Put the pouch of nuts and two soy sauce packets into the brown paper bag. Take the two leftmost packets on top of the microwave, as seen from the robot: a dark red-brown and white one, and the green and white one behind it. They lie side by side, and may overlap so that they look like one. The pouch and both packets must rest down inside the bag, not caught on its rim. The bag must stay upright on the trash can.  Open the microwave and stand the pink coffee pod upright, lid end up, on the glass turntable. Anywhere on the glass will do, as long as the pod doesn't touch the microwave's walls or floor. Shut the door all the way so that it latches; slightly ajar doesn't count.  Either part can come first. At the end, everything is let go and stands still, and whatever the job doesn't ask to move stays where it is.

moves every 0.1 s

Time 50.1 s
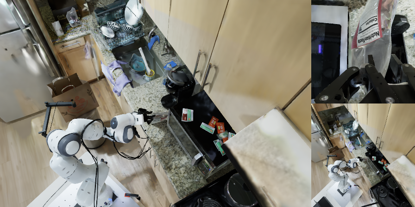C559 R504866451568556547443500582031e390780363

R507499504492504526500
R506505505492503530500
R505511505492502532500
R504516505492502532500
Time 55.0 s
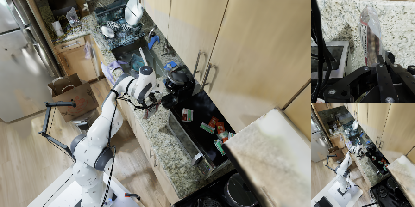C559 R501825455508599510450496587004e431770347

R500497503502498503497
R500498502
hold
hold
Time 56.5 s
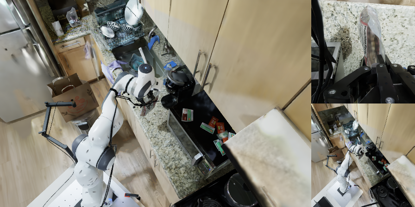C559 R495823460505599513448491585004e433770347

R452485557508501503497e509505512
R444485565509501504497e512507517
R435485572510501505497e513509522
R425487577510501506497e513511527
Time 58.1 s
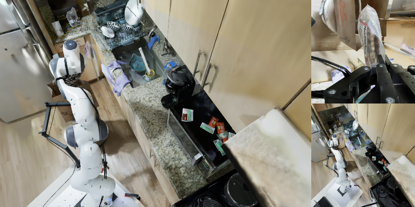C559 R367814509476593528452463579004e417783378

R419508512503502503497e469518520
R437507511503503502497e474515516
R457505511503503501497e481512512
R476504512503503500497e487509509
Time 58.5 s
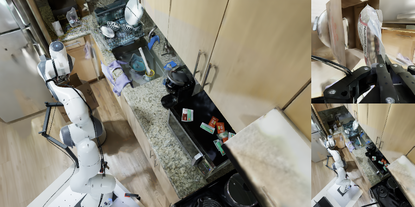C559 R350815508474592528452462579004e410786381

R489504513503503500497
R494504512503503500497
R495504511502503499497
R493504510502503500497
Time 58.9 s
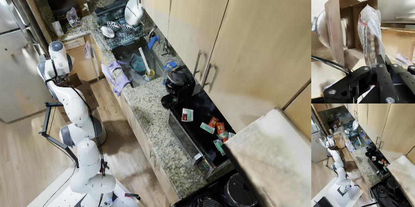C559 R349815509473592528452462579004e409786381

R492504510502503499497
R493504508502502499497
R494503506
R497501504
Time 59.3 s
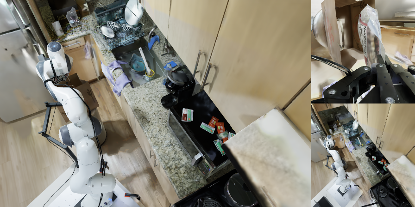C559 R346817511475592530454461580004e408788382

R501500502
R502499501
R502499500
hold
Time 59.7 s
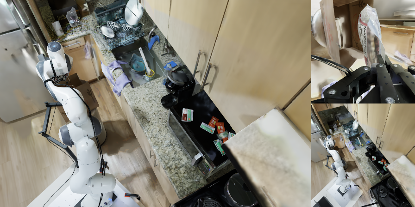C559 R347816512475592531454460580004e408788383

hold
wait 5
R497514499498504499497
R493527501497508498497
R489540502496511498497
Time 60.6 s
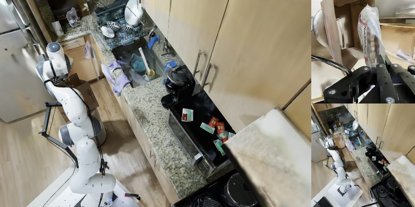C559 R346818511476592530456462581004e407788383

R486546503496512497497
R486548504496513497497
R487546504496514497497
R488544505496514497497
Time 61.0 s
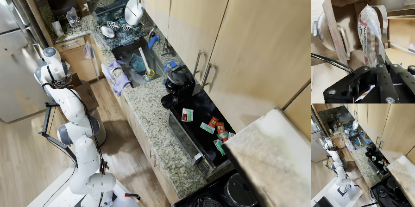C559 R341834512484595528467468589004e404792386

R489543505496514497497
R489543505496514497497
R489543506496514497497
R488542508497514497497
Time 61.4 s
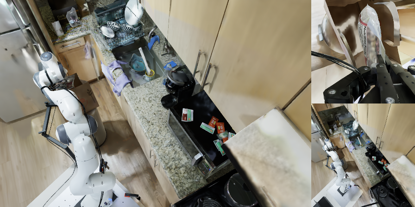C559 R338848512491596525478474594004e399796389

R488541509497514497497
R487541509496514497497
R487541508496514497497
R488542506495514497497
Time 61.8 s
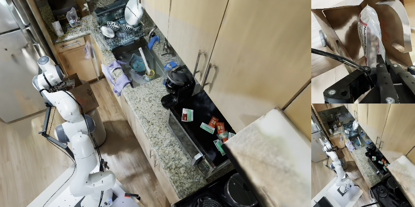C559 R334859514496597523489477597004e395803392

R490542505495514497497
R491542504495514498497
R492542503495514498497
R494543502495514499497
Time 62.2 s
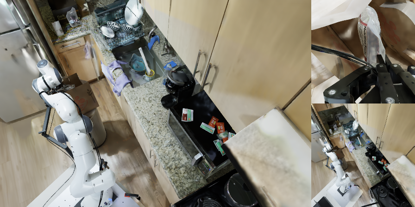C559 R331873514500598519501481598004e389813396

R495543500495513499497
R496543499495513500497
R497543497495513501497
R497540496495513501497
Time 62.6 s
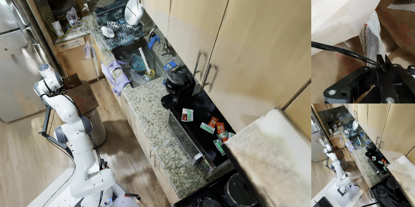C559 R329889514503599514515486598004e386823399

R497537496495512501497
R496531496496511502497
R495527496496509502497
R496516496497507502514
